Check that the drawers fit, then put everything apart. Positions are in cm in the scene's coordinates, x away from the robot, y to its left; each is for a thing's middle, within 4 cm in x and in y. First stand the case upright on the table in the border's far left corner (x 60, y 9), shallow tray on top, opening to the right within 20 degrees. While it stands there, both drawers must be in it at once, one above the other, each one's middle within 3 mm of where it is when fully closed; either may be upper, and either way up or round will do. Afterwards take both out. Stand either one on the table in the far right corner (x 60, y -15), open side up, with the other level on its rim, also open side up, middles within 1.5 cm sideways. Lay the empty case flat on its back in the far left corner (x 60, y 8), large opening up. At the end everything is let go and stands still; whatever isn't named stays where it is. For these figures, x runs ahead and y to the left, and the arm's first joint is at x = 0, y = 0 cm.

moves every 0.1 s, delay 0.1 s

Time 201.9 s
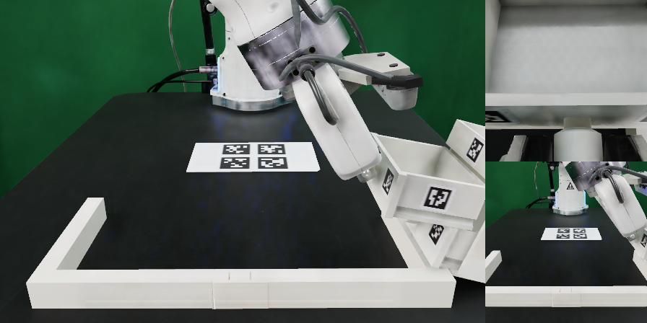C523 R529544355551586499497500400018e510425447

R486487514
R487487514
R487487514
R488487514
R491489514
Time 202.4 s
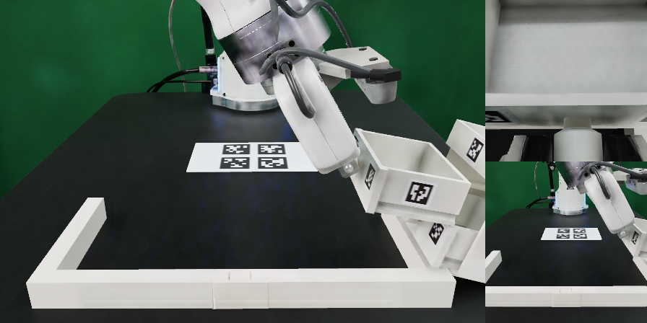C523 R525543355551586499497500400018e509425447

R493490514
R495490514
R496491514
R496490513
R497491512
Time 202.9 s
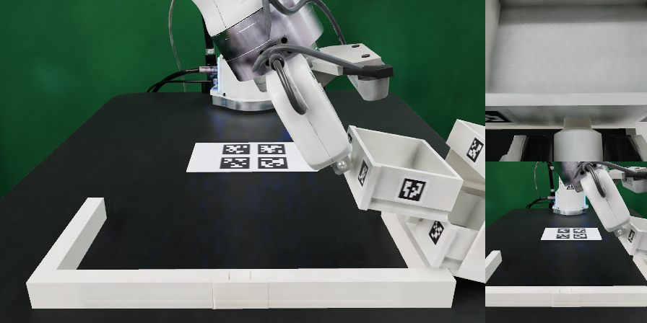C523 R524542356551586499498500400018e508424448

R498493508
R500496505
R502499502
R502502499
R501503498
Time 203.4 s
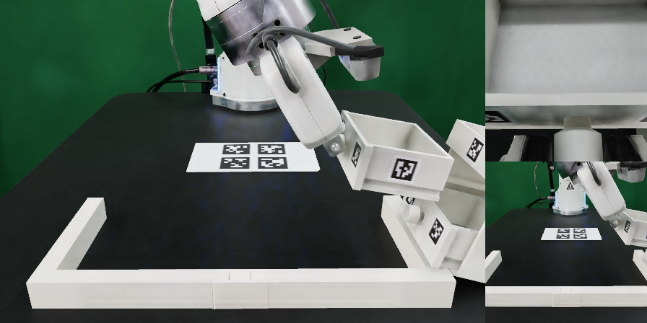C523 R524540359551586500499500400018e507421451

R500503497
R499503497
R499503497
R499503497
R500503497
R500503497
R500503497
R500502496
R500502496
R500501496
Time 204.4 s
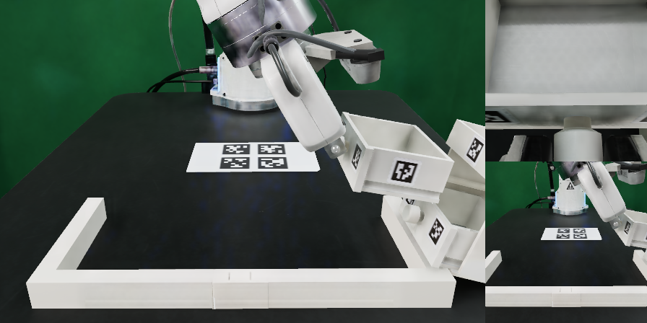C523 R524540359551586500499501400018e507422450

R501500496
R501500497
R501499498
hold
hold
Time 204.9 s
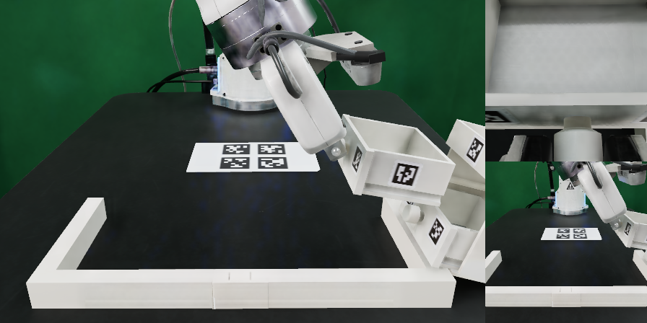C523 R524540358551586500499500400018e507422450

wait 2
R496500501
R492500501
R481502501
R470503501500500499490
R459506501500500497490
R452508501501499496490
R456508501501499495490
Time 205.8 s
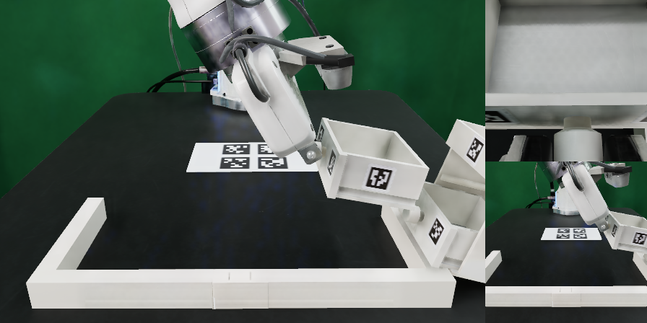C523 R512542358552585499498500400018e503423449

R457510500501499495490
R458512500500499494490
R457514499500499494490
R469510499500500495490
R468511499500500494490
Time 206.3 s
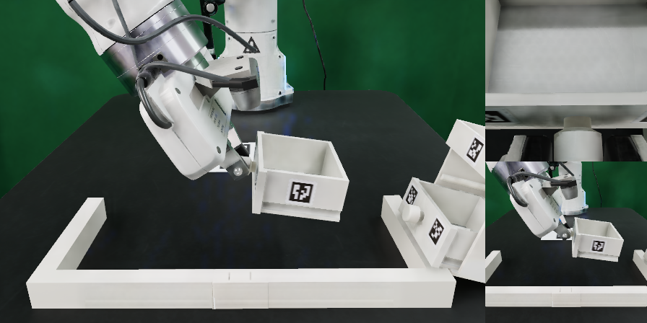C523 R496547359556583500498501400018e496427445

R467511499500500493490
R462512499500499492490
R468510498500500493490
R465512497500500493490
R464513497499500493490
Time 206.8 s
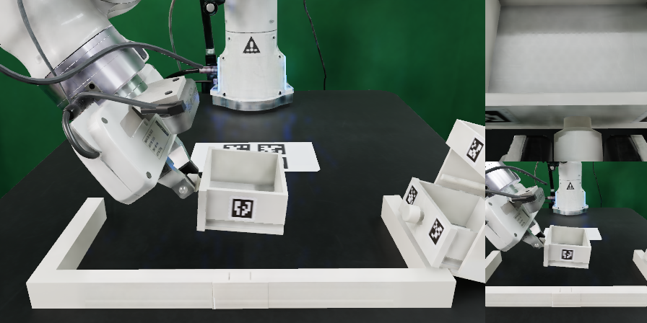C523 R485551359560580500498502400018e490432442

R463514497499500493490
R461517498499500493490
R463518498499500494490
R469517497499499494490
R476516496499499495490
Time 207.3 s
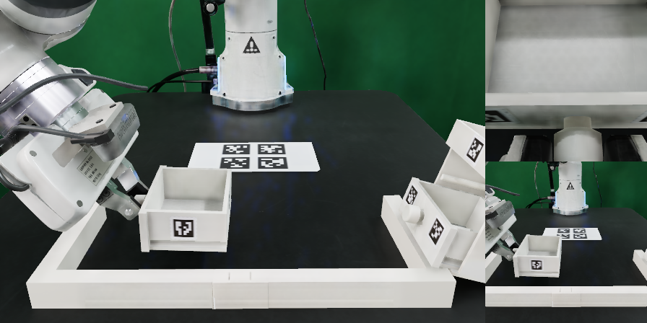C523 R470559359565576500498502400018e482441439

R482514496500499496490
R486512496
R490507497
R492506498
R494505499
